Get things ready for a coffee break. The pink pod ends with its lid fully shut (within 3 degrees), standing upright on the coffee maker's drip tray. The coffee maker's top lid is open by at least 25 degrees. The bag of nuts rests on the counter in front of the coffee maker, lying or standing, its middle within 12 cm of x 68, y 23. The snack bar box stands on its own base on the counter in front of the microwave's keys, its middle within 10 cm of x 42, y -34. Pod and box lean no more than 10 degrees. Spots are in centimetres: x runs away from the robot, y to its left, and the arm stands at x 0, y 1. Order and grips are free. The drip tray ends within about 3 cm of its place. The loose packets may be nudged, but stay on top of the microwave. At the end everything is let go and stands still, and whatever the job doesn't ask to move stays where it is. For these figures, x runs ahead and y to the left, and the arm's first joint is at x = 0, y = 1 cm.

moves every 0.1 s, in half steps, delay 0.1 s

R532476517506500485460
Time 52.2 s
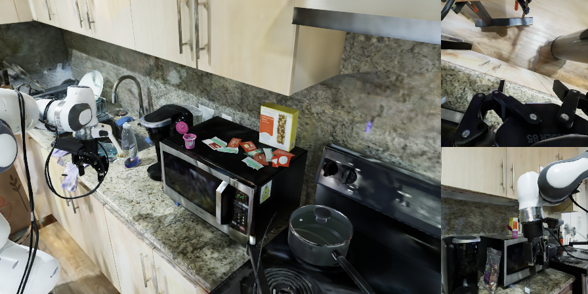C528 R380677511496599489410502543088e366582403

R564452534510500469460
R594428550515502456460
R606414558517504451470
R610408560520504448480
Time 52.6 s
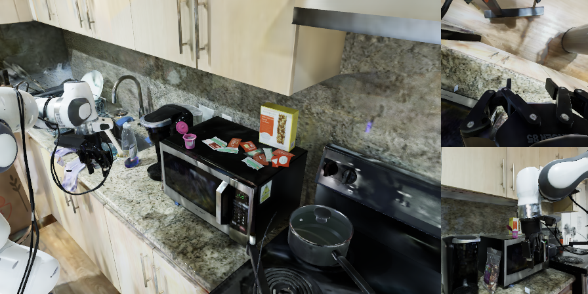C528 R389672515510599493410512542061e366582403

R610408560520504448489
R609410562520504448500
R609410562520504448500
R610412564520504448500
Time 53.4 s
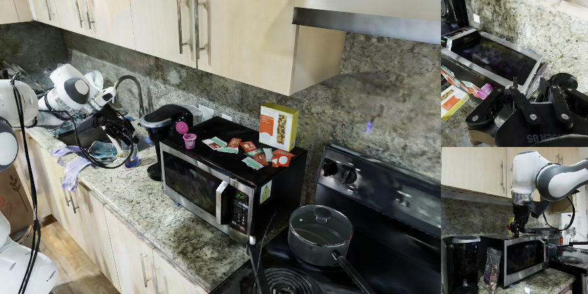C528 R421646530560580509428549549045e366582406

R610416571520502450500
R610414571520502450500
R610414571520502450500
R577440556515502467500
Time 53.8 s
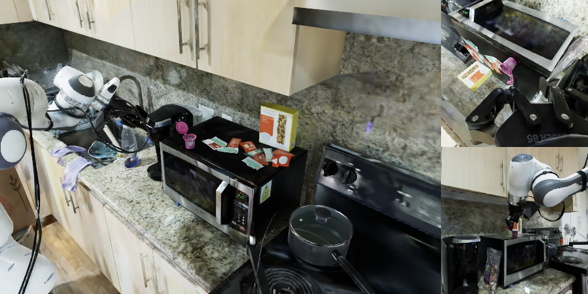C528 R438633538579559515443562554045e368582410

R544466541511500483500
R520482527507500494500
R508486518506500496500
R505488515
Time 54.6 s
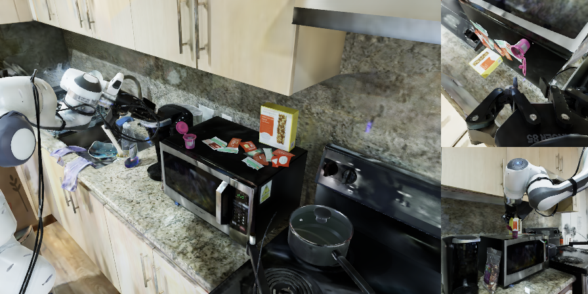C528 R445627544585549517451565558045e370583415

hold
hold
hold
hold
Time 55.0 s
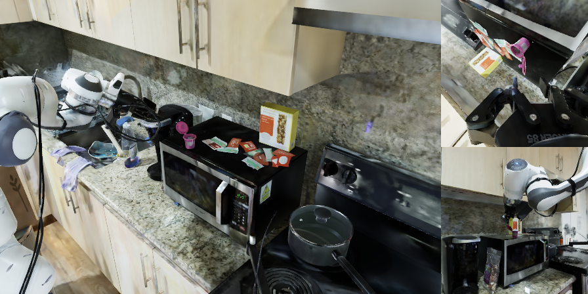C528 R445627545585549517451565559045e371583416

hold
R524512505
R548526510
R571540517
R582550521498500499500
R574546520
R559536519
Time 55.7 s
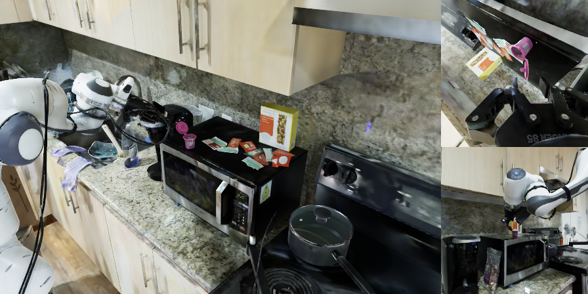C528 R454633546586549517451565558045e374584419

R539522515
R526512510
R512504507500500500465
R507500505500500500465
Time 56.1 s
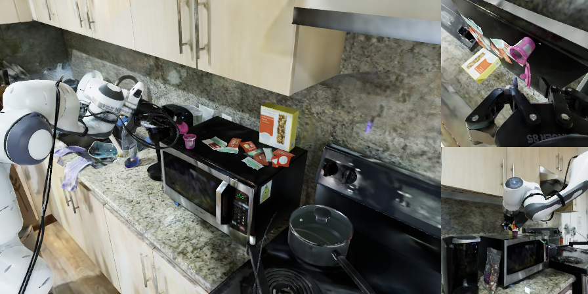C528 R461637548586549517451565558044e377585422

R504498501500500500468
R502498501500500500478
R502500501500500500487
hold
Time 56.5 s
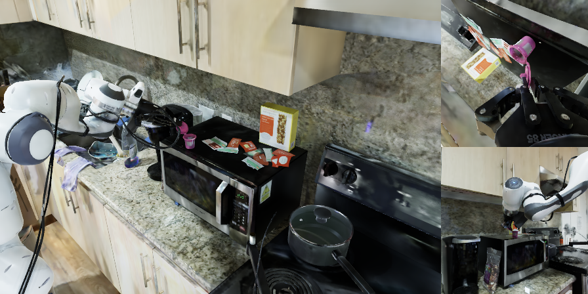C528 R461637548586549517451565558012e377586423

hold
hold
hold
hold
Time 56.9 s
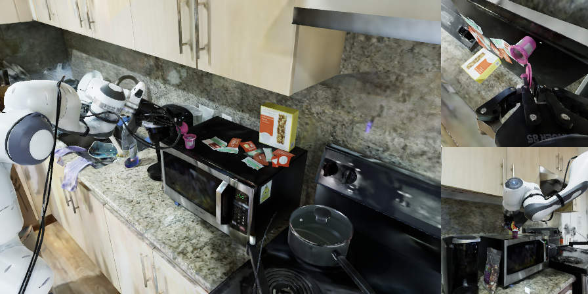C528 R462637548586549517451565558010e377586423

hold
hold
hold
R501498498500500500490
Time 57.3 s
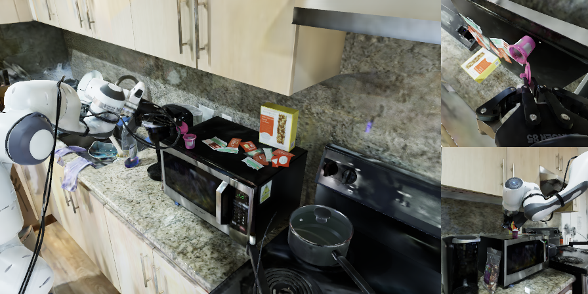C528 R461637548585549517451565558010e377586423

R501498498500500500490
R512488492511504511493
R523480485522508519500
R525480480532512528500
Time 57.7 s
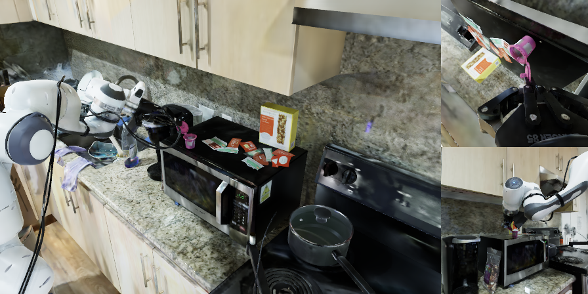C528 R462636549585550517451563560004e377586423

R520484476540516530500
R513490473542516531496
R506496474543516532496
R503502471543516532496
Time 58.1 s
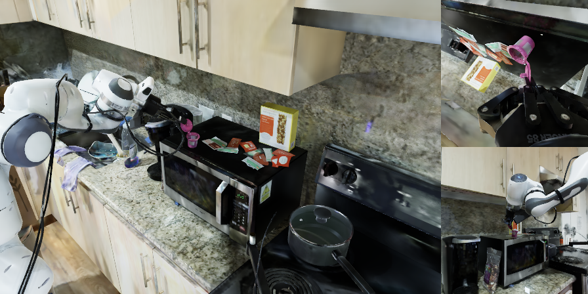C528 R467634547579557522448544573004e378585421

R500506468543516532496
R499508465543516532496
R497510463544518530497
R496512462544518530497
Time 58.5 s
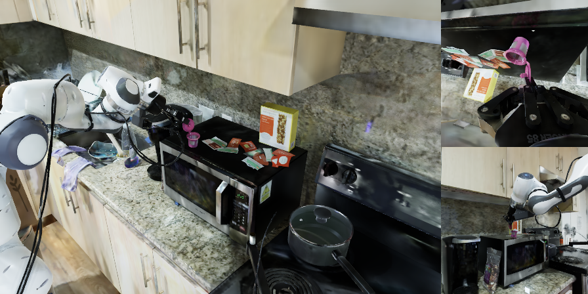C528 R469633546572563530449519584004e378584418

R494514461545518528497
R492516460545516528497
R492516460547516527497
R492516460547518527497
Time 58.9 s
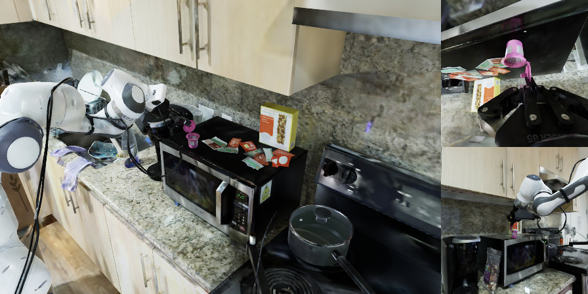C528 R470634545567564537454497589004e377583415

R490516460548518525497
R489518461546518524497
R487518463547518523497
R487512472547518523497
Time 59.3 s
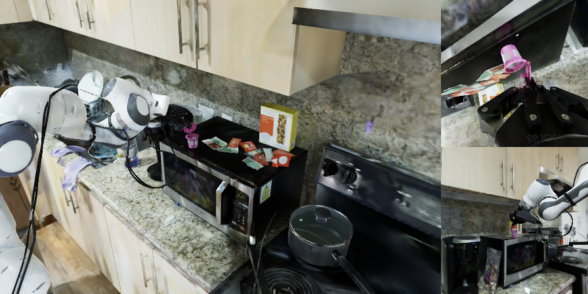C528 R471636542563560549463467587004e376583411

R489504479548518521497
R490500481533512515497
R489498483520508510497
R488498482509506505497
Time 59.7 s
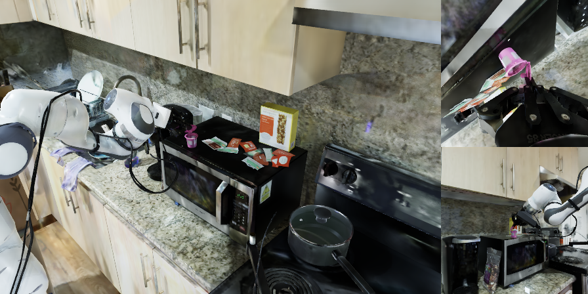C528 R471636541561555557473447580004e376583410

R487498484506504502497
R487500484
R489500483
R491500484
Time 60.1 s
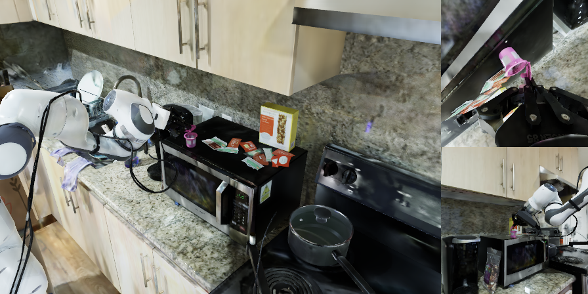C528 R470636541561554558474444579004e375582409

R494500487
R497500492
hold
hold
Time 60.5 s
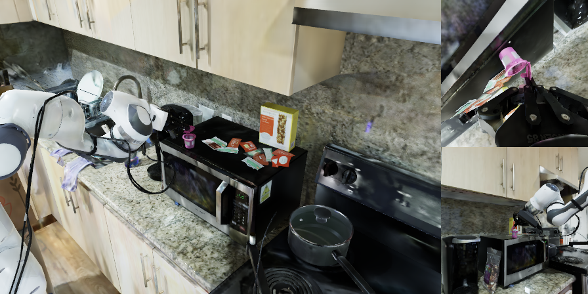C528 R469636539562554557475444579004e374582408

hold
R503500503
R503500503
R503500503
R503500503
R503500503
R503500503
R503500503
R503500503
R503500503
R503500503
R503500503
R503500503
R503500503
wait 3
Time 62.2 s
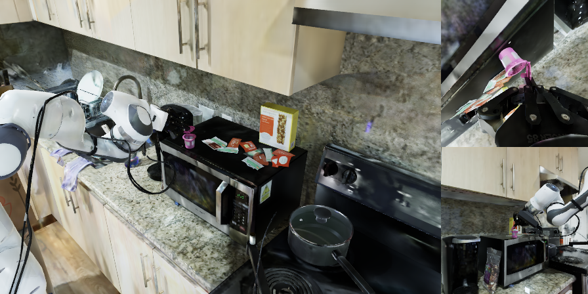C528 R469636539562554557475444579004e374582408

hold
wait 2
R498500499500500500514
R498500499500500500513
R498500499500500500511
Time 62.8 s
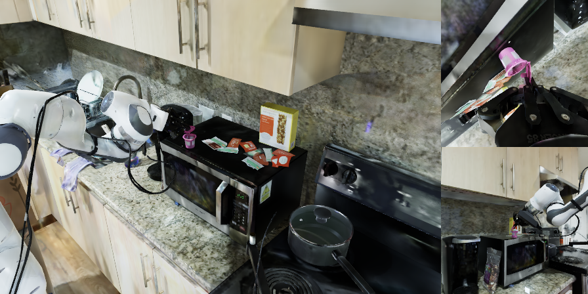C528 R470636539562554558475444579009e374582408

hold
hold
hold
hold
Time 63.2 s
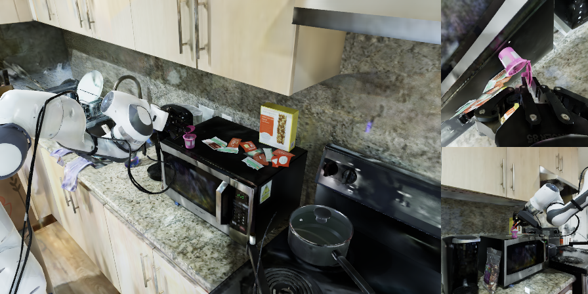C528 R470636539562554558475444579016e374582408

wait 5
R512498492487500495514
R525496484474500490515
R530500479463502486526
R523502479456502485517
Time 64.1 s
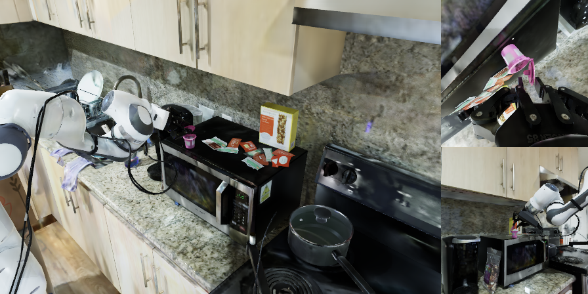C528 R471636538563555555473449582029e374582408

R514506480454502486528
R512510481452502486521
R513514477452502486526
R515516478452502486517
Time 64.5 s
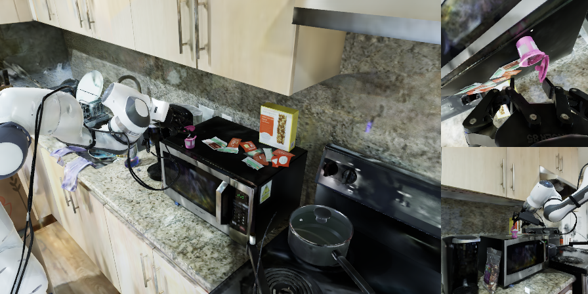C528 R474637534569559542470470591057e374582409

R514518480451502483518
R513518484451502483511
R508522490464500488500
R507524494476500495500
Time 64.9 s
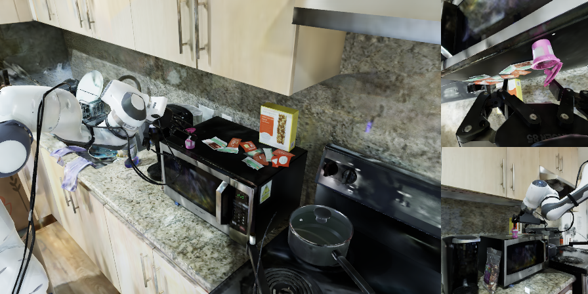C528 R476638531573561530470490595077e374582410

R506520496486500499500
R507520494488502498500
R505520493490502498500
R503522493492502499500
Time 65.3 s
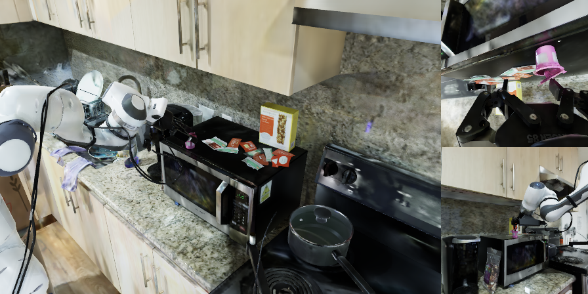C528 R477642531575561526469497595077e375583411

R502522494494502500500
R500524494
R500520494
R498516493
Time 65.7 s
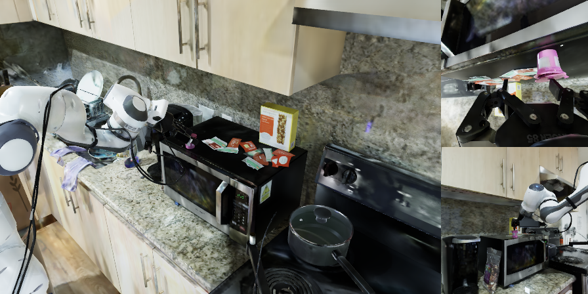C528 R477644531575561526468499595077e376583412

R498512493
R498512493
R498512493
R498512493
R498510493
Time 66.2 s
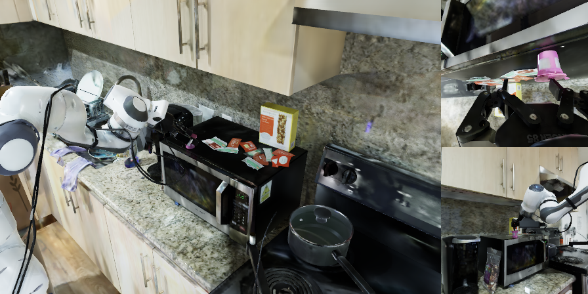C528 R477644531575561526468499595077e376583412

R498510493
R498496493
R498480493
R490476509496502505500
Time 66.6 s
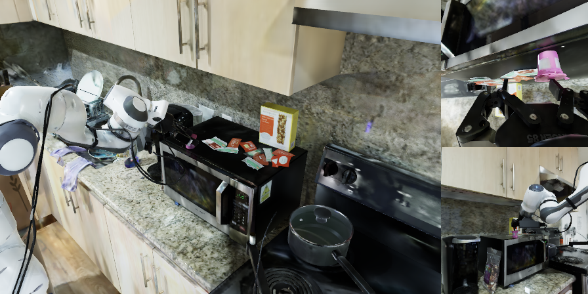C528 R477644531575561525469499595077e376583412

R481472527497502507500
R473474547496502511500
R468480565495500513500
R478500558496498511500
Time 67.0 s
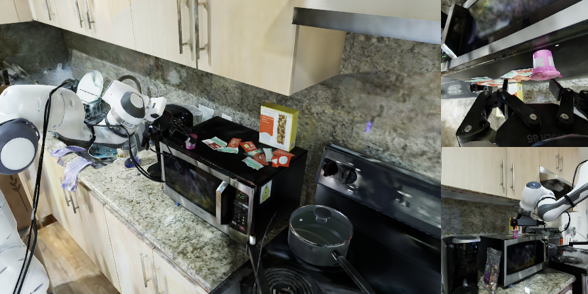C528 R475643533574563522472500596077e376583413

R489518545496496509500
R500530528498496506500
R504534519
R502518516
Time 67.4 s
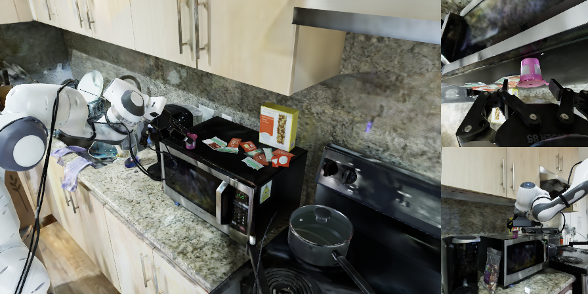C528 R472646537572566521472501596077e378584417

R501502515
R501490515
R499484513
R499482513
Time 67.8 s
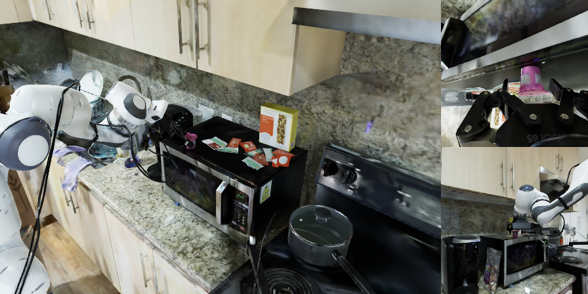C528 R473650537571568519472502596077e379585418

R499484513
R500486511503498499460
R500490504502500501460
R501494503500500500460
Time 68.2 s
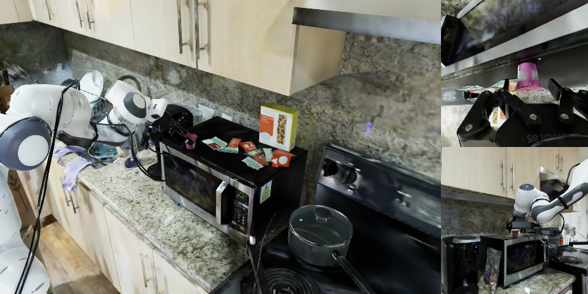C528 R472648539571567521471500596069e379585418

R502498501500500500460
R501502498499500502460
R501502498499500502460
R498478499499500502460
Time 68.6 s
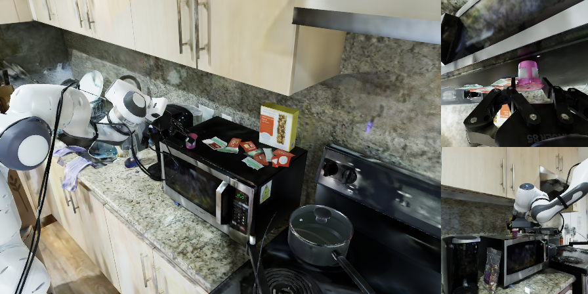C528 R473648539571567522471500596052e379585418

R498452499499500502460
R469436509497490501490
R438430515496482500490
R412450517496476500490
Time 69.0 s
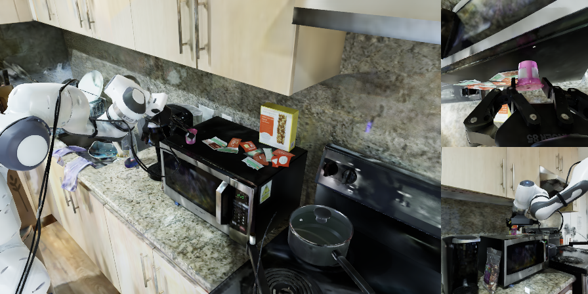C528 R472642541571566525469498595052e378584418

R399468517495474502490
R394488514495472502490
R421500504495478502490
R423504505495478502490
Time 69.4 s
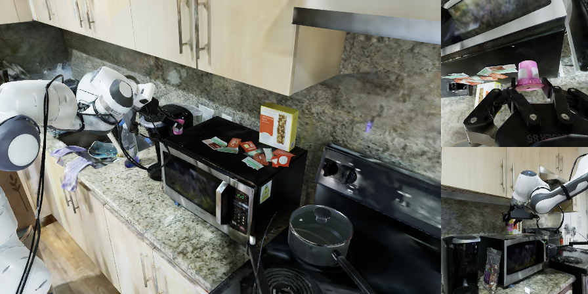C528 R459636546568566533458499591052e375583414

R421502506495476502490
R407500513497472501490
R423500505497478501490
R421500504497476501490
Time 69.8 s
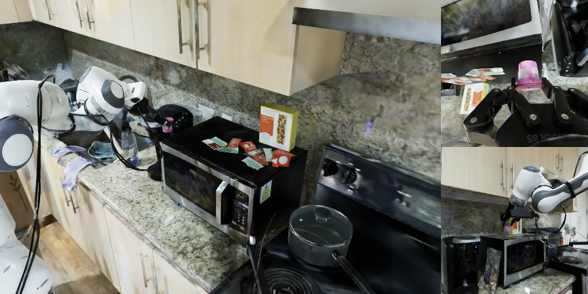C528 R448635550564566540448499585052e372583412

R416500506496474500490
R410500510496472500490
R425502505496478500490
R433502502497480501490
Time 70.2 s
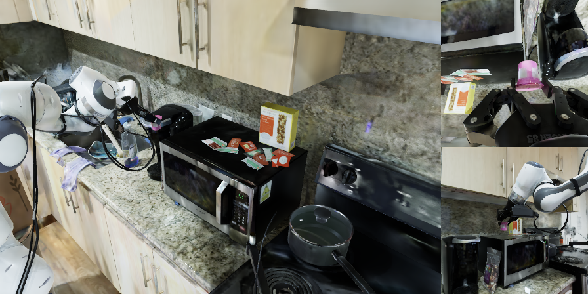C528 R438634553559566546439499580052e370582410

R444502500497482501490
R449502499497484501490
R453502499496486500490
R458502497496488500490
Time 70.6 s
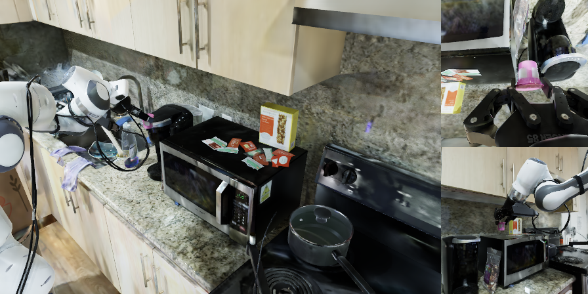C528 R429634556555566551433499574052e368582408

R464504494496488500490
R468504494497490501490
R472504494497490501490
R472504494497490501490
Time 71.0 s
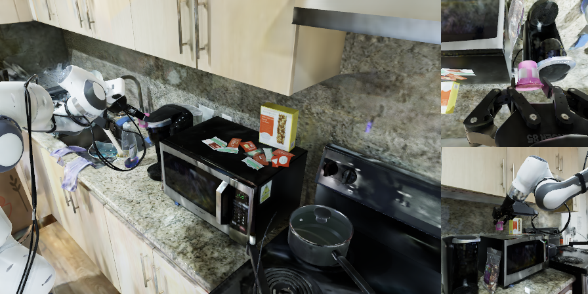C528 R425633557553566553429499571052e368582408

R472504494498490499490
R478504491498492499490
R483504489
R488504487
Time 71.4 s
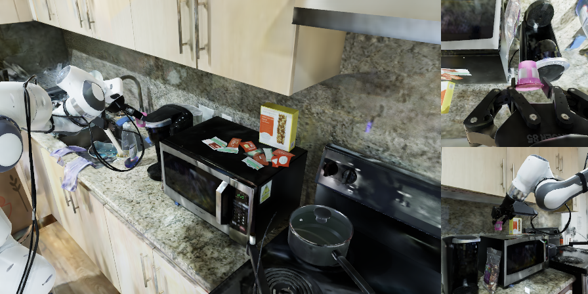C528 R422633558551566555427499569052e368582407

R490504487
R490506487
R492504488
R495502492
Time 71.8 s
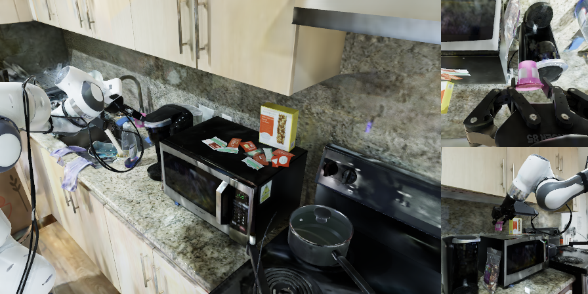C528 R421634557550567555426500568052e367582407

R500500494
R505500498
R506500500
R506500502
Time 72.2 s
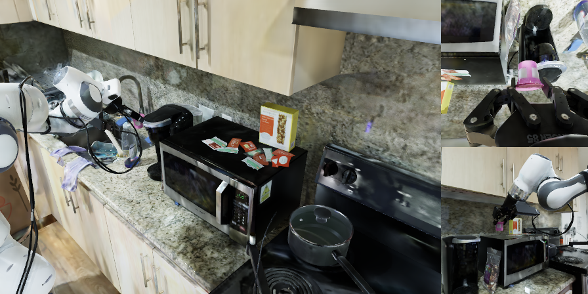C528 R420634556550567555426500567052e366582406

hold
hold
R499500504
R499500504
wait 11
R482516519
R461534534
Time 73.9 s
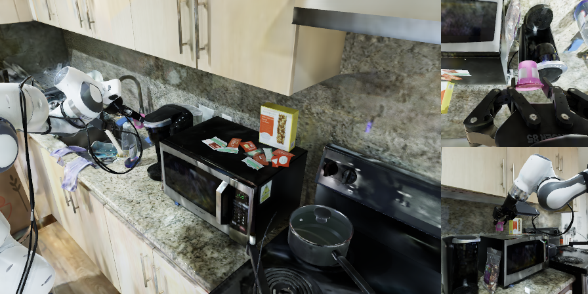C528 R421634556550567555426500567052e366582406

R446546545
R444558551
R450562551
R457562550
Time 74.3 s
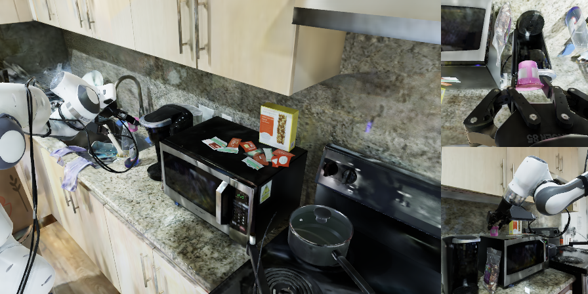C528 R412641562548567556425500566052e368582411

R466570543501506498490
R474576539501506498490
R480580535499506497490
R488584530500506496490
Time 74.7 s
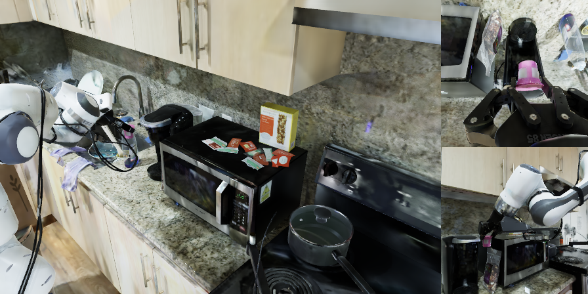C528 R406651567548568556425499566052e370584417

R492586527501506496490
R495588524501506496490
R495590524
R495590524
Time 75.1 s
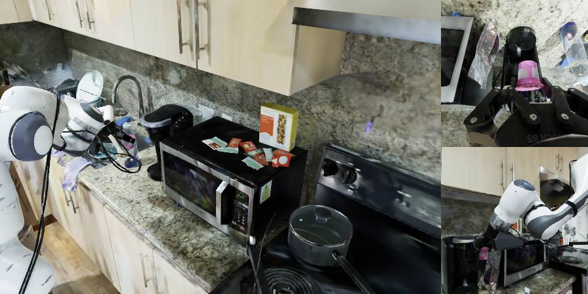C528 R404666571549568554426500567052e374586426

R497588525
R503588531
R510586536
R513582539
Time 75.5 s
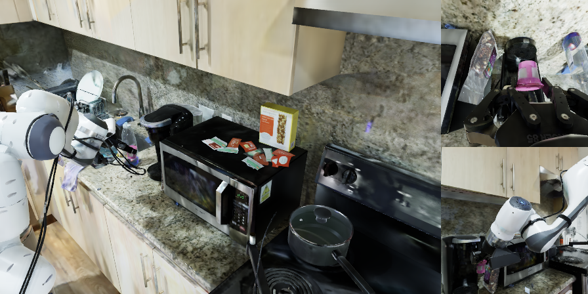C528 R404681574549569553426500568052e378590433

R522578547
R532572555
R535564559
R543556566
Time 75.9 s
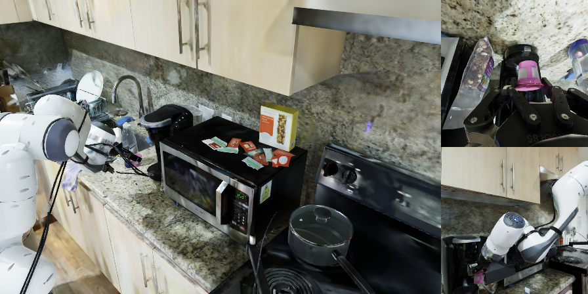C528 R408693578550569553427501568052e383595442

R547550572505498498490
R547542572505498498490
R550540575505498498490
R552538576504496495490
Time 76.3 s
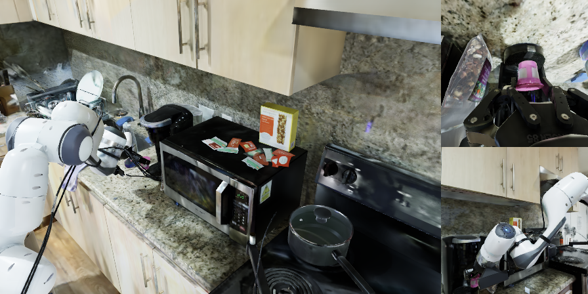C528 R415701586550569552428500569052e387603451

R548534575502494494490
R533524558502494494490
R527520551502494494490
R523516545502494494490
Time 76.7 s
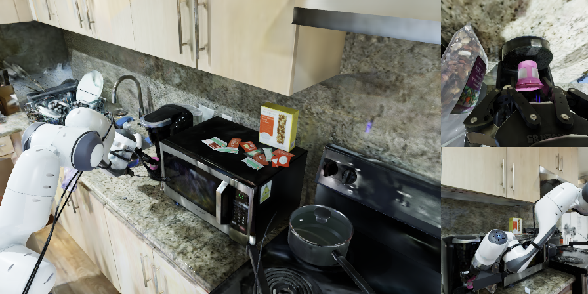C528 R422706594550569552429499570052e391611457

R523512541502494494490
R522510537500494494490
R514508529500494494490
R507510520500494496490
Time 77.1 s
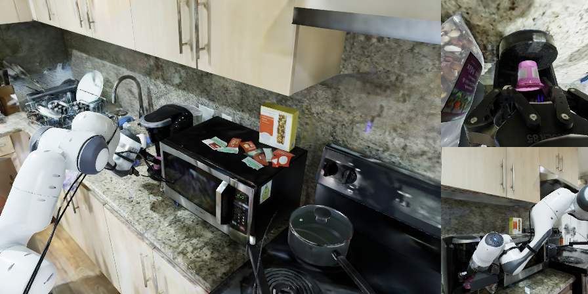C528 R426708598550568553428499570052e393615460

R501514513500494496490
R498514510500494496490
R497516507500494496490
R497514507500496496490
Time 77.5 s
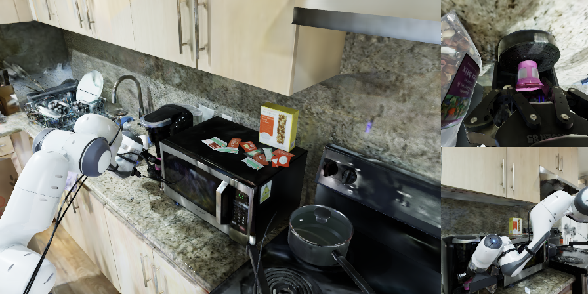C528 R427711600550569553428499569052e394617462

R497512507500496494490
R497508507502496494490
R497506507502496494523
R495506507502496494523
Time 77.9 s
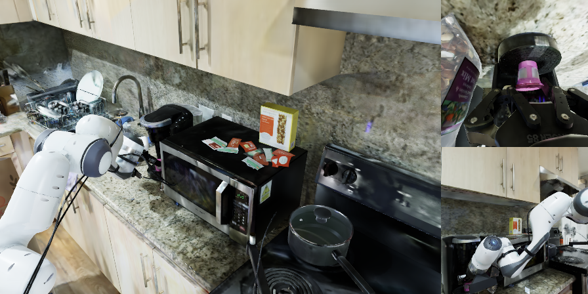C528 R427712600550569553428499569052e394618462

R496504505502496494523
R495502507502496494516
R495498507502496494507
R495496507502496494500
